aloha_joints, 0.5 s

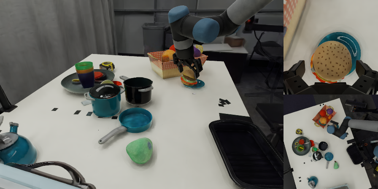R joints -227 -56 100 -137 -112 83, 466 -431 61, -24 -29 -93, -77 64 0, 85. Camera 507 404 403, 19 -85 -49, -98 -21 -1
[-3.956, -0.970, 1.740, -2.392, -1.949, 1.442, 1.00]

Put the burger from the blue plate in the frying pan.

[-3.960, -0.947, 1.742, -2.412, -1.954, 1.437, 0.53]
